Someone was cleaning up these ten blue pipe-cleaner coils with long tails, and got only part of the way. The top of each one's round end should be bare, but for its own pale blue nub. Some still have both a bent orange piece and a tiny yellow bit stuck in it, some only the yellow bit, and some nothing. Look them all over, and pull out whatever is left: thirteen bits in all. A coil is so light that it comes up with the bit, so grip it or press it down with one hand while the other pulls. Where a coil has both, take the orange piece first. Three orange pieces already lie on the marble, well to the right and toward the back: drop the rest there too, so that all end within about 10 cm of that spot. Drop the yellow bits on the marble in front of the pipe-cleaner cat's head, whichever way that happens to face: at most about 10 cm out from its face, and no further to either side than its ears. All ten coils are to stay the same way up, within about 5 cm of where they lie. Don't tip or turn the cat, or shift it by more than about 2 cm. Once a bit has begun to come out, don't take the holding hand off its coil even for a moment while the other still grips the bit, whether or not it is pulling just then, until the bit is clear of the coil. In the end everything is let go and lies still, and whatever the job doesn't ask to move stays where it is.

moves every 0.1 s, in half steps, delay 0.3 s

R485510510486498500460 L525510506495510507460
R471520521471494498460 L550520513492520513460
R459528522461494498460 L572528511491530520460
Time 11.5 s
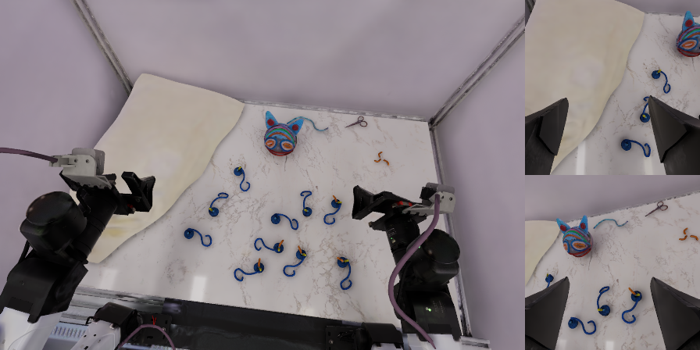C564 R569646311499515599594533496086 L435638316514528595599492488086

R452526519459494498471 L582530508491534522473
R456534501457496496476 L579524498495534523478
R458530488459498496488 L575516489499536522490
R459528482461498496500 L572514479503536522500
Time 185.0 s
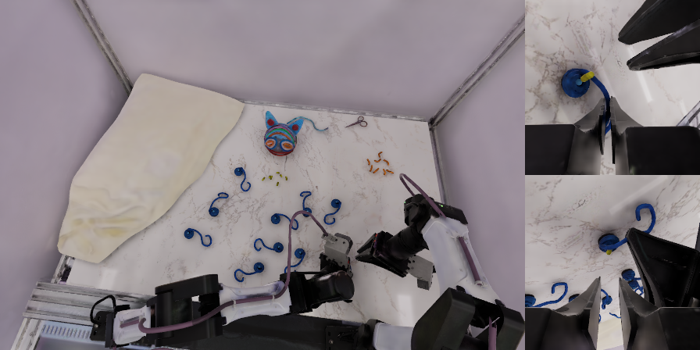C564 R572696281472593478451466420019 L568707273570553548572447454005

R480530503
R482530503
R484530502
R484530502
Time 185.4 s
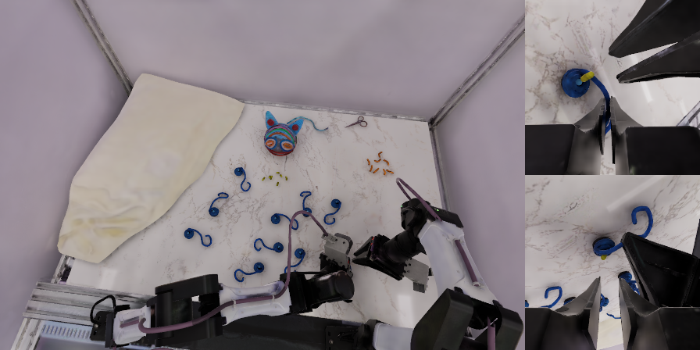C564 R570699280471593478452466419019 L568707273570553548572447454005

R486526500
R486522500
R488518498
R488518498
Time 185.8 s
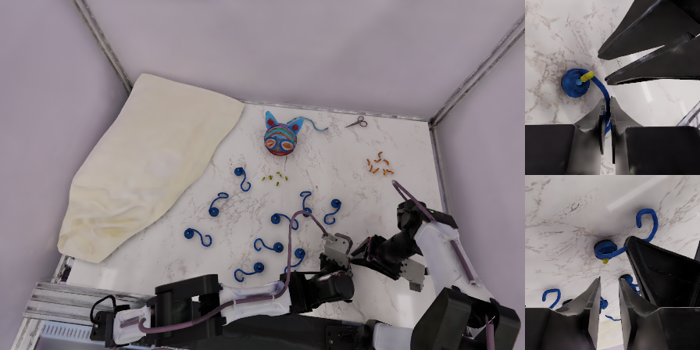C564 R569701281471594480453468418019 L568707273570553548572447454005

R489516496
R489516496
R491514495
R494510499
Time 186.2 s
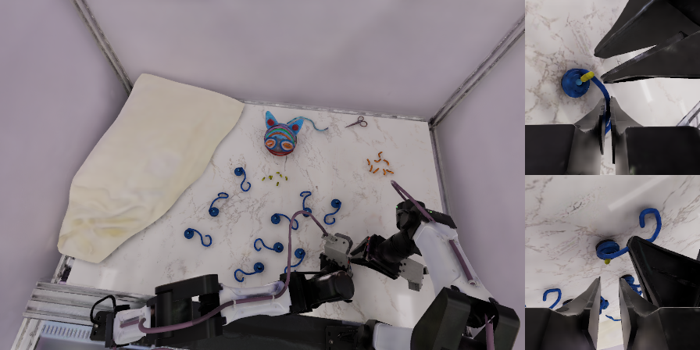C564 R569701281471594480453469417019 L568707273570553548572447454005

R498504500
hold
hold
hold
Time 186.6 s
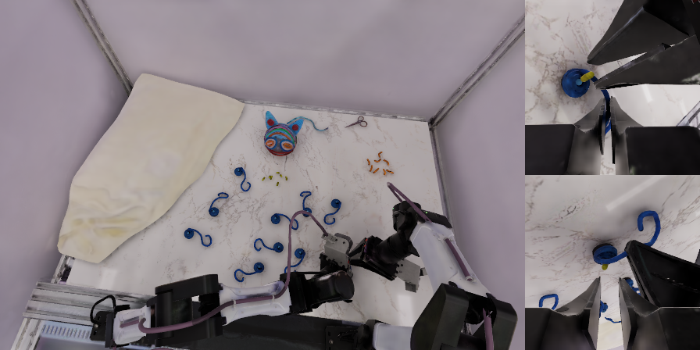C564 R568703280470593479453467418019 L568707273570553548572447454005

hold
R494508499
R490514499
R488518502
R493520505
R497520507
R499520506
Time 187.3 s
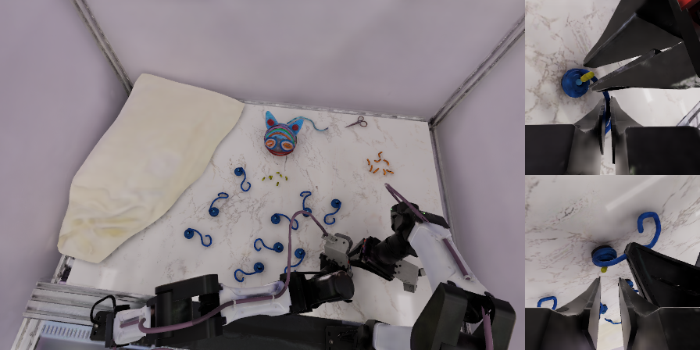C564 R567705280470593479454466418019 L568707273570553548572447454005

R499514506
R499512506
R499510504
R501508504
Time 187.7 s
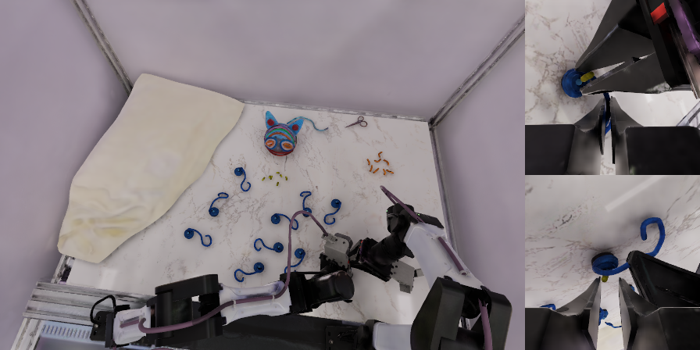C564 R566707280470593478454466418019 L568707273570553548572447454005

R500504502
hold
hold
hold
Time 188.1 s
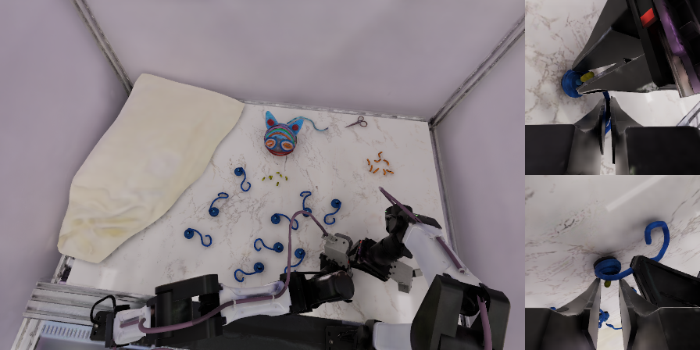C564 R566709280470593479453466418019 L568707273570553548572447454005

R500500502500500500481
R500500502500500500481
R500500500500500500488
hold
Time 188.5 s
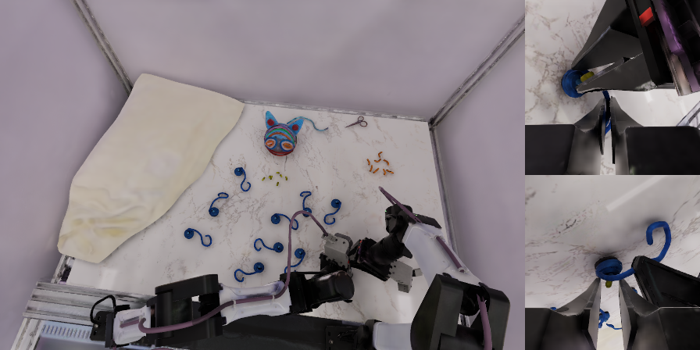C564 R566709281470593479453467418015 L568707273570553548572447454005

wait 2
R500492500
R502482500
R502472500
R502460500
R502448500
R502438500
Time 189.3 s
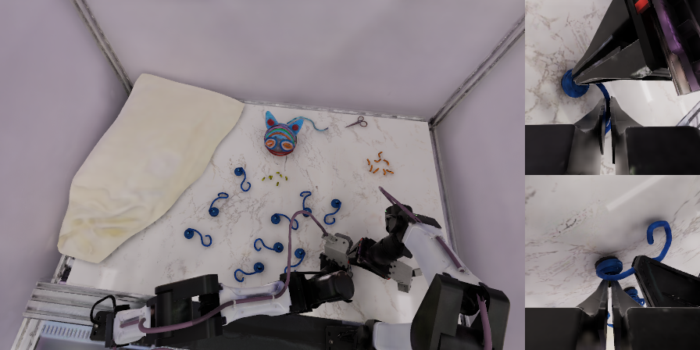C564 R566709281470593479453467418003 L568707273570553548572447454005

R502450500
R502464498
R502478498
R502482500
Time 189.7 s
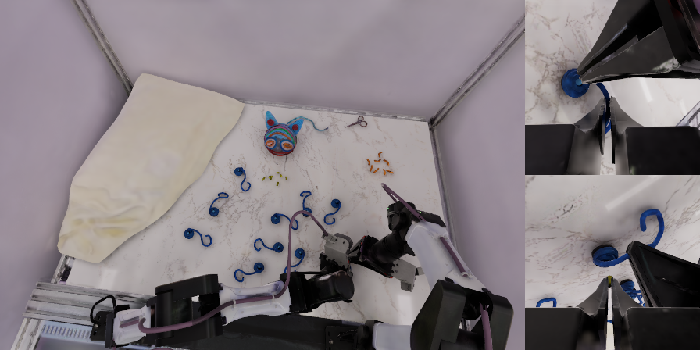C564 R566704281470593479453466418003 L568707273570553548572447454005

R503482504
R503484504
R503484506
R503490504
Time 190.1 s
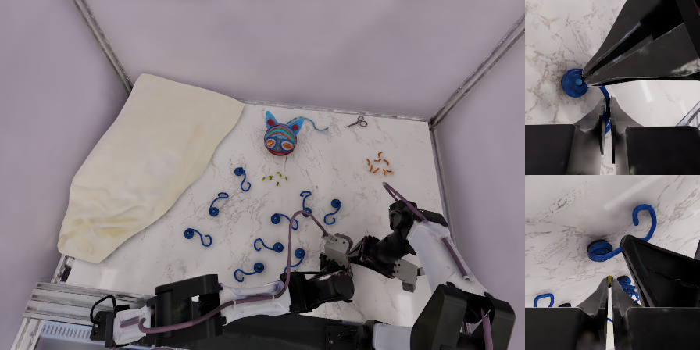C564 R566703280470593478454465419003 L568707273570553548572447454005

R502494502
hold
hold
hold
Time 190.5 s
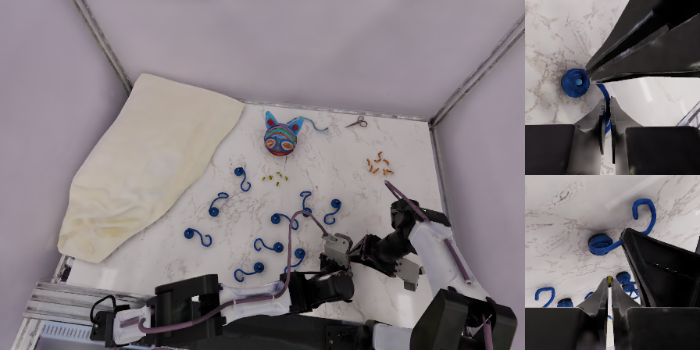C564 R566701281470593479453467418003 L568707273570553548572447454005

hold
R503494506502498500497 L500500500500500500527
R505486509504496499497 L500500500500500498527
R508482515506494499497 L500498502500500498523
R508482515506492497497 L502496502
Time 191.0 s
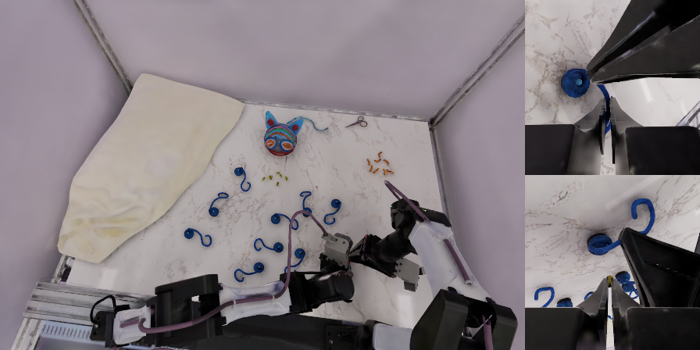C564 R566700281470593479453466418003 L568707273570553548572447454006

R503486522508490497497 L503482504
R500490528510486497497 L499472506
R492494542513484494497 L491456509
R485498549515480492497 L486442512
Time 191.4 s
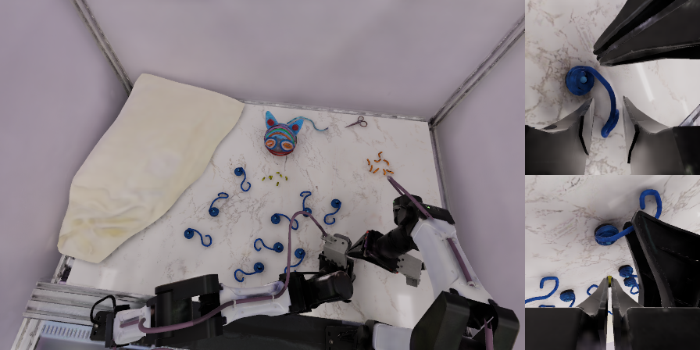C564 R567698284471594482455470416003 L567708273569554548572448455030

R471504563518478487497 L474422518
R463508578522478485497 L467412525502498498500
R458508585524478484497 L462416528
R457508591526482482497 L455436527502496502509
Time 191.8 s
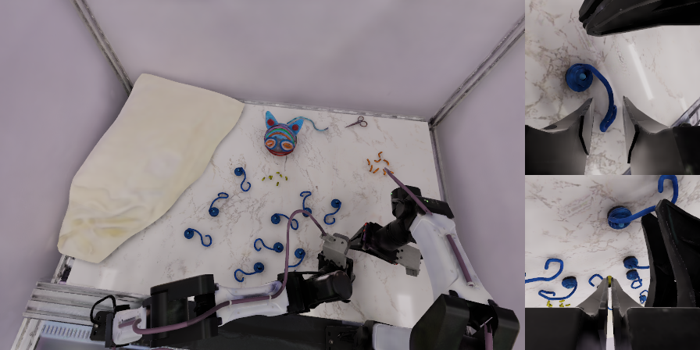C564 R565695289474596486460477411003 L565704273570554547572447454030

R455508592528484482497 L449462524501494504509
R455508590528486482497 L444482520501494506507
R451508592528486482497 L445490522501492508500
R451508594530488481497 L445486524501490506500
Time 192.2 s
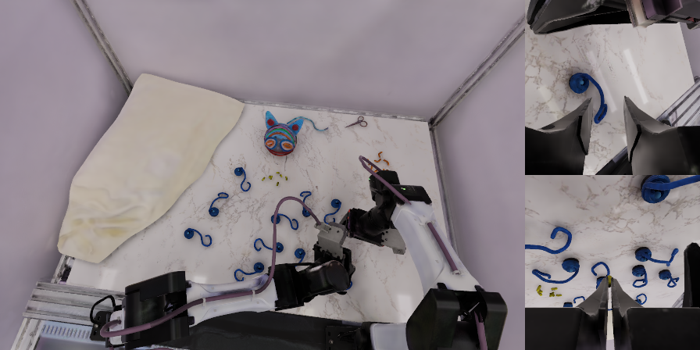C564 R557694299482598494472489405003 L561691277570552549571446455036

R451508594530488481497 L449480526503490504500
R449508594532488481497 L446476530502488502500
R448506597534488481497 L446474530504486501500
R447506595534488481497 L444474531504486501500
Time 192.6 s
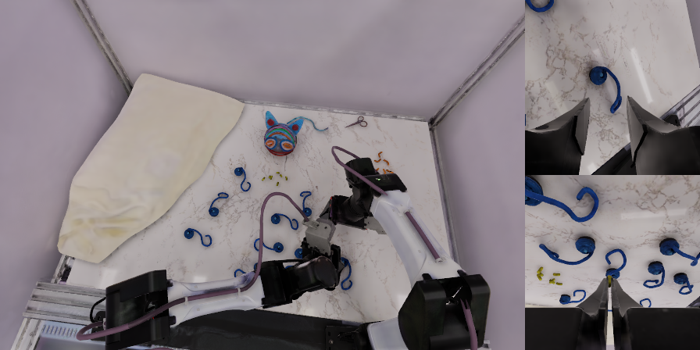C564 R548693309489599503482501402003 L553690279567555550574448457039

R444508597534488481497 L444474531504486501500
R444510597536488481497 L444474531502486502500
R444510597536490483497 L444476533502486502500
R444512597538490482497 L444478531502486502500
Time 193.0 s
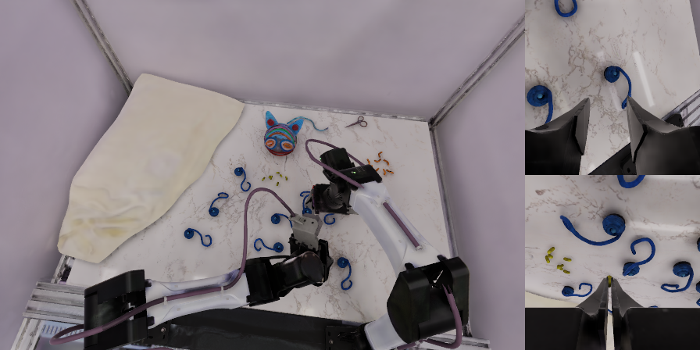C564 R539693319495599515492514401003 L545687281565555553576449460039

R440510600538488482497 L442480529502486502500
R440510600540488482497 L442482529502486502500
R438514600539488480497 L442482529502486502500
R438518598539486480497 L442482531505484503500
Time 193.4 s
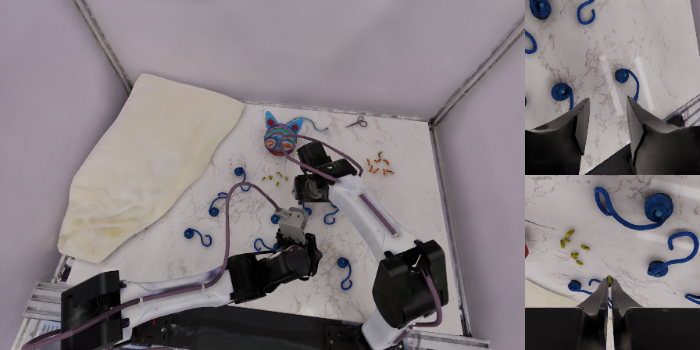C564 R530694329501596527502527404003 L537683284562554556578449463039

R440518598539486480497 L444484529503486504500
R441528596539488480497 L444484529503486504500
R441534592539490480497 L442486531503486504500
R442538587538490480497 L442488533503486504500
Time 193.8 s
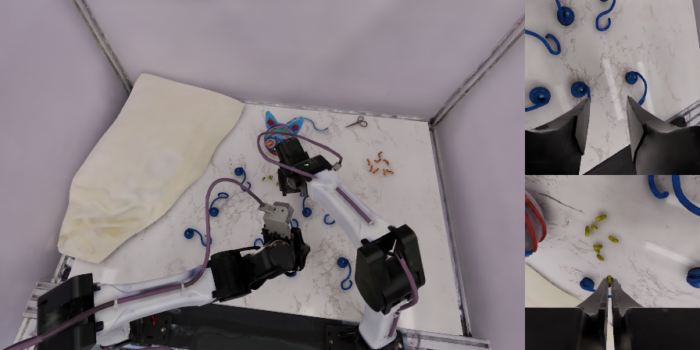C564 R520697340506592539511539408003 L529679287560554559579449466039

R451542578534492485497 L448490532503488506500
R460542571530494487497 L452492531503488506500
R478532556525498492497 L452494531503490506500
R487522546521500495497 L448494534503490506500
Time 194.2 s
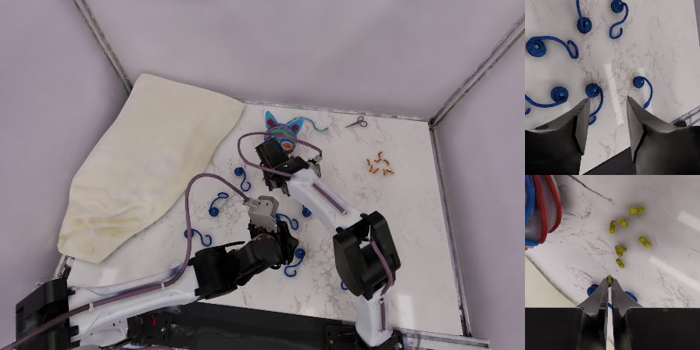C564 R512703349510586550521547414003 L522676291557553563581449470039

R501486522519498495519 L446494534503490508500
R513456504518496495519 L450490534501490506500
R531444477515494492516 L454492529501492506500
R543426463515492492500 L453496527501492506500
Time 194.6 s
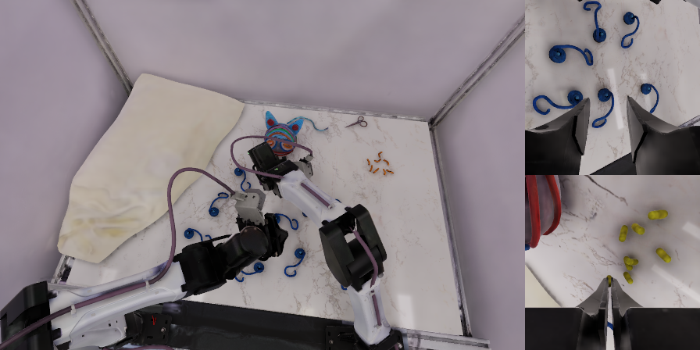C564 R509709353511583555524551418004 L515673295553553566582450474039

R547416461517490493500 L455498525499494508500
R551424460517490493519 L457498525499494506500
R554444456515488492519 L457496525499496506500
R558460455513488490514 L459496524501496506500
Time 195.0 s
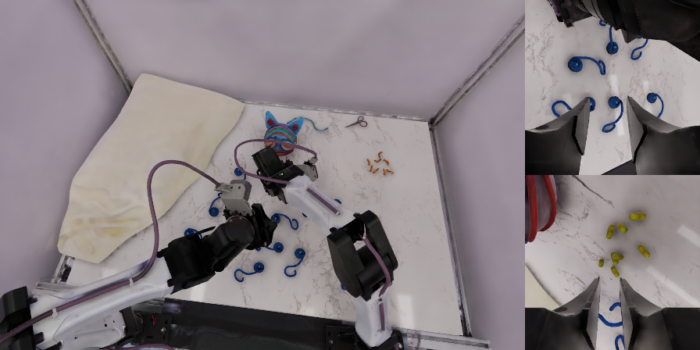C564 R513705347512582555528551419020 L508670300549552569584450478039

R560462455513488490500 L459496522501496506500
R558456457513488492500 L461498522499496506500
R552454458515488494500 L461498522499496506500
R552456456516488496500 L461498522499494506500
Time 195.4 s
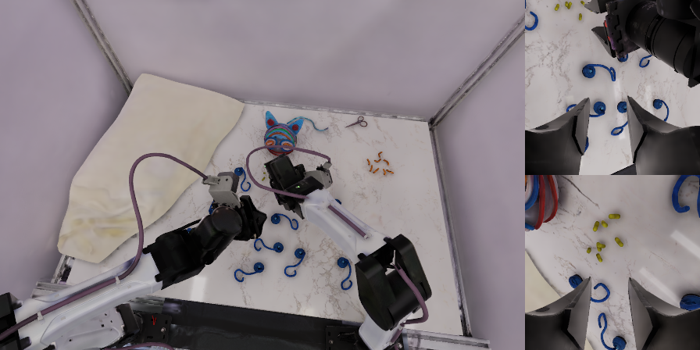C564 R521697337512581557535551421039 L502668304546552572585451481039

R553460452514486496500 L461496522499494504500
R551466450511486494500 L462494520501496504500
R551466452513486494500 L461494522501496504500
R553472446511486492500 L461496520501496504500
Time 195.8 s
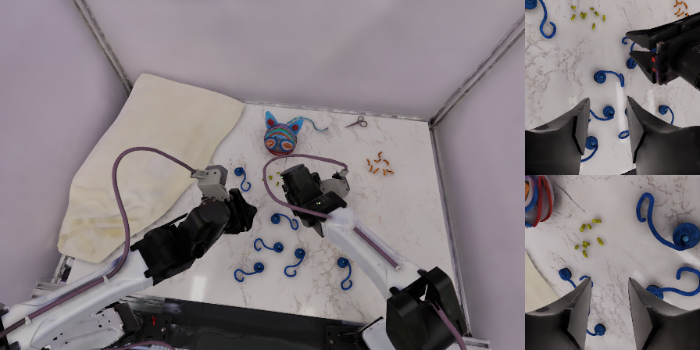C564 R530691327511579560541551424039 L496666307543553573586452484039

R554480441509486493500 L462498520499496506500
R556482441509486491500 L462500520499496506500
R554484439509486491500 L462500520499496506500
R550488442509486491500 L464496519501496504500
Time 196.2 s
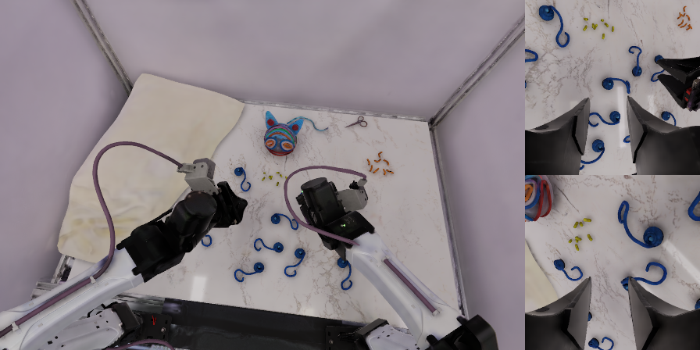C564 R538685317509576564546554429039 L490663311540552576587452487039

R535496460507488493500 L476496514
R530502467505490493500 L480496513500498502500
R524508474503490493500 L483500511
R524510474503492493500 L483502511499498504500
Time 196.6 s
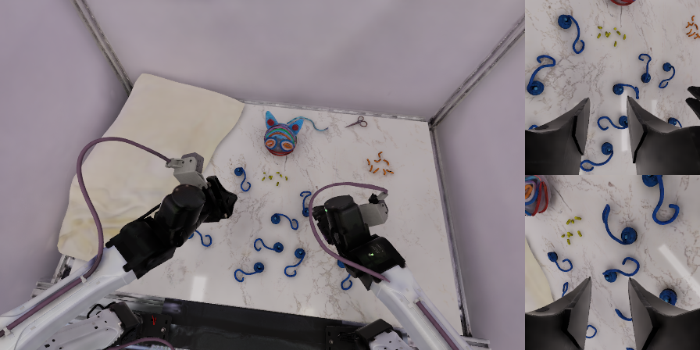C564 R546680307508573568550556434039 L484662314536552577588454490039

R521504479505492493500 L485500510
R516502485505494495500 L489498510
R515506490505494495500 L489496510500498502500
R513510492503496495500 L491496509
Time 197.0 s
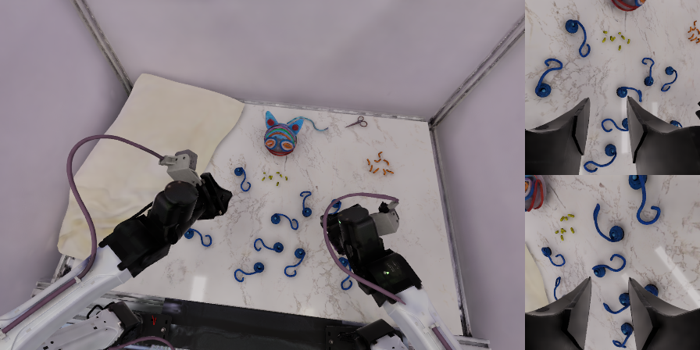C564 R550679302507572569554556437039 L481662315535552578588454491039

R513510492503496495500 L493494509
R511506494503496495500 L493494509
R512506496504496497500 L492494511
R508508501 L495494509
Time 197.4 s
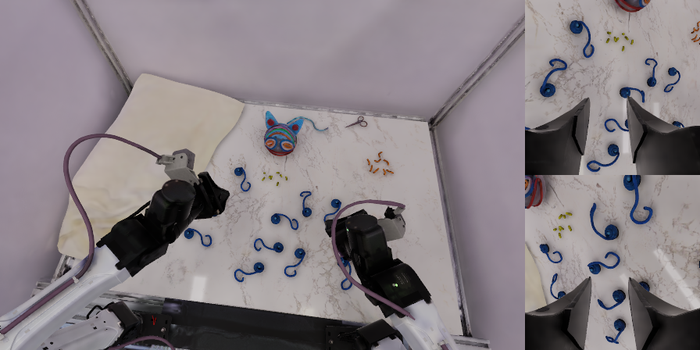C564 R552678298506571570556556438039 L479662316534553578589455492039

R505510503 L499494506
R501512508 L501494506
R499510510 L501494506
R499510510 L501494506
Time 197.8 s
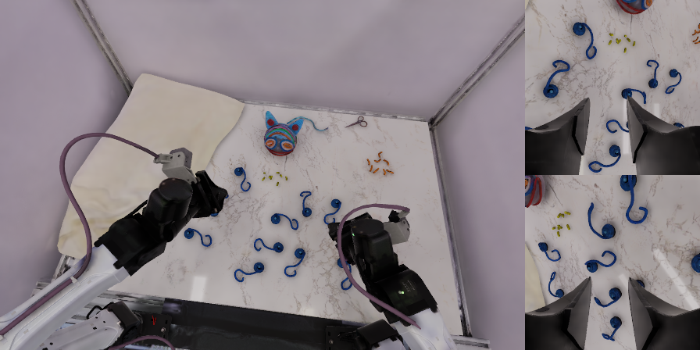C564 R554677296506571571556556439039 L478662316533553578589455493039

R500510512 L501494506
R500506512 L503494506
R498498514506500499500 L503494506
R498494514506500499500 L503496504
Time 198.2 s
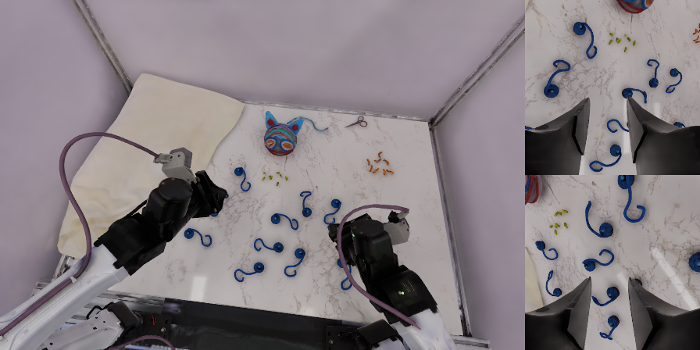C564 R554678296506571570557555439039 L478662316533553578589455492039

R499496510
R501498504 L502504502
L502504502
L502504502
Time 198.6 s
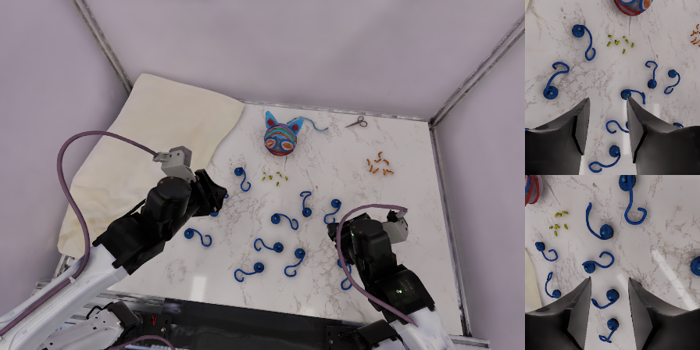C564 R554679297506570571558556440039 L478661317534552578589455492039

L502504502
hold
hold
hold
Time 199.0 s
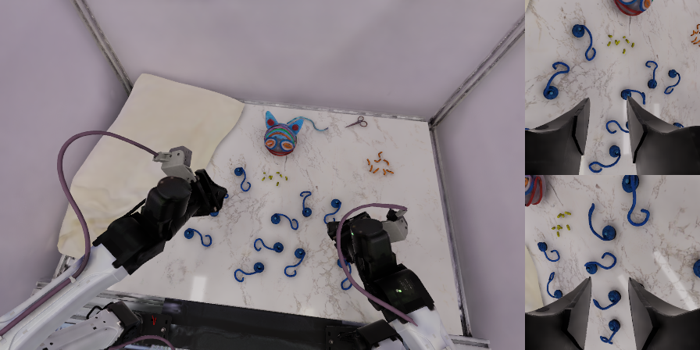C564 R554679298506570572558556441039 L478661317534552578589455492039

hold
hold
hold
hold
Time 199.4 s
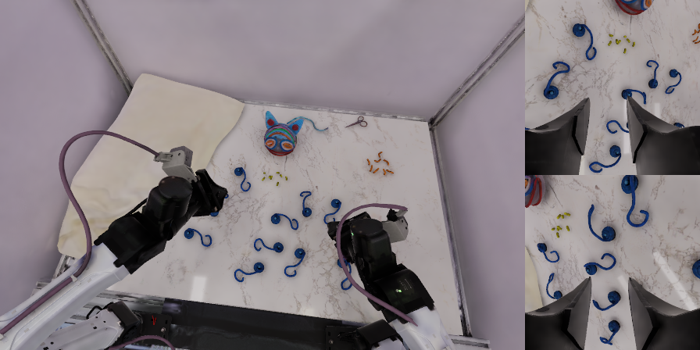C564 R554679298506570572558556441039 L478661317534553578589455492039

hold
hold
hold
hold
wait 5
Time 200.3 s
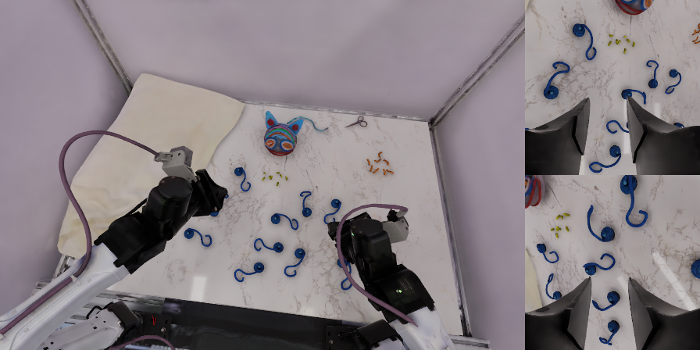C564 R554679297507570571558556440039 L478661317534553578589455492039

hold
hold
hold
hold
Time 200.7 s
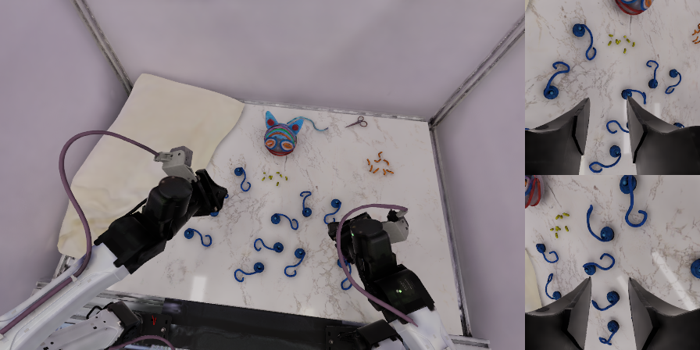C564 R554679297507570571558556440039 L478661317534553578589455492039

done
